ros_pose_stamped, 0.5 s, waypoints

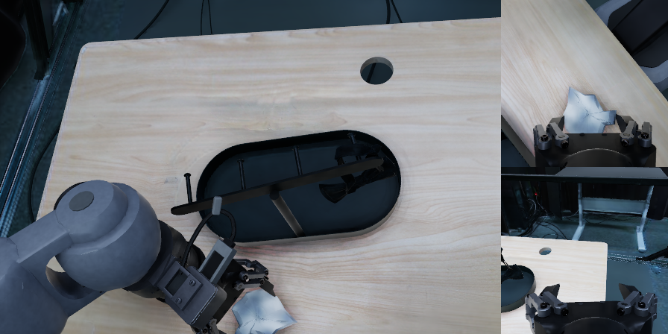R 423 -203 202, 81 13 -57, 14 -99 -1, 90. L 332 167 22, -16 -26 -95, -84 55 -1, 76. Camera 291 -1 706, 34 26 -90, 10 -97 -24
right_pose: {position: {x: 0.4227, y: -0.2030, z: 0.2023}, orientation: {x: -0.883, y: -0.060, z: -0.464, w: 0.039}}
right_gripper: {position: 0.0898}
left_pose: {position: {x: 0.3319, y: 0.1669, z: 0.0218}, orientation: {x: 0.470, y: -0.869, z: 0.079, w: 0.134}}
left_gripper: {position: 0.0765}

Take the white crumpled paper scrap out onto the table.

left_pose: {position: {x: 0.3259, y: 0.1514, z: 0.0102}, orientation: {x: 0.459, y: -0.876, z: 0.069, w: 0.133}}
left_gripper: {position: 0.0883}
